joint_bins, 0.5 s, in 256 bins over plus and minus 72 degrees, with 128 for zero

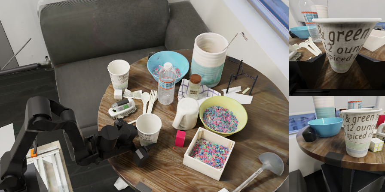R joints -8 122 36 69 -15 -4, 464 -15 37, 95 14 -27, 15 -99 0, 79. Camera 202 -591 989, 26 60 -76, 92 -40 0

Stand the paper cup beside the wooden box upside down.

128 129 128 129 128 128 198
